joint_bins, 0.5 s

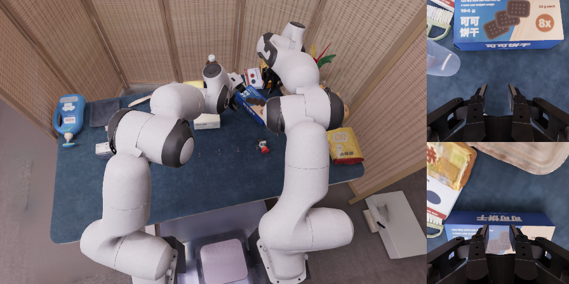R joints -3 51 -11 -71 21 107 -6, 698 -329 99, -17 23 -96, -85 -53 2, 30. L joints -24 36 -8 -103 -12 155 -3, 609 -138 101, 15 -29 -95, -88 -48 0, 30. Camera -83 4 1101, 46 -3 -89, -10 -99 -2

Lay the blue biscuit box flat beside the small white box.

129 128 126 127 129 128 127 90 120 140 131 147 129 125 117 89
